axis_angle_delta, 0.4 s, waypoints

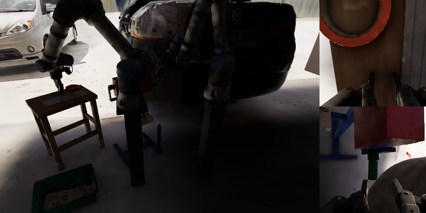R 368 24 637, 34 38 -86, 81 34 47, 36. L 474 745 518, 7 5 -100, -85 -52 -9, 26. Camera -888 276 1096, 85 -18 -49, -20 -98 0

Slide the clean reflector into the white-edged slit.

right position: 0.0 0.0 0.0; gripper: 3.6
left position: -0.4 -0.2 -0.3; rotation: -0.97 -0.23 0.11 0.1; gripper: 2.6
